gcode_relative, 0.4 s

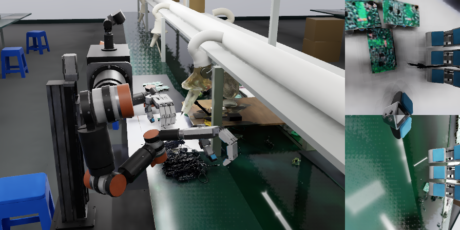R 414 -452 159, 17 -30 -94, -47 81 -34, 52, tips -100 -59 140, -108 -124 141, -83 -143 138, -56 -158 135. L 247 339 17, -3 1 -100, 70 -72 -3, 41, tips -101 63 137, -102 119 137, -73 132 134, -44 143 127. Camera 42 -1768 838, 13 93 -34, 99 -14 0

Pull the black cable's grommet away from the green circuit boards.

T1 G91 G1 X0.0 Y0.0 Z0.0 A0.0 B0.0 C0.0 S54.0
T2 G91 G1 X-0.2 Y4.4 Z1.7 A0.0 B0.0 C0.0 S41.1
